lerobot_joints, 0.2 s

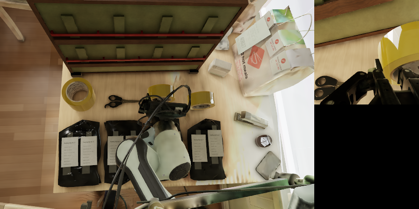R joints 23 86 50 -100 -26 191 138, 736 -158 62, 78 29 -56, 18 -95 -25, 23. Camera 469 -108 899, 28 -9 -96, 14 -98 13
{"j1.pos": 23.0, "j2.pos": 86.5, "j3.pos": 50.5, "j4.pos": -99.9, "j5.pos": -25.8, "j6.pos": 190.6, "j7.pos": 138.2, "grip.pos": 26}

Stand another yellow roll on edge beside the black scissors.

{"j1.pos": 22.0, "j2.pos": 86.9, "j3.pos": 51.2, "j4.pos": -100.4, "j5.pos": -26.3, "j6.pos": 190.1, "j7.pos": 137.8, "grip.pos": 8}
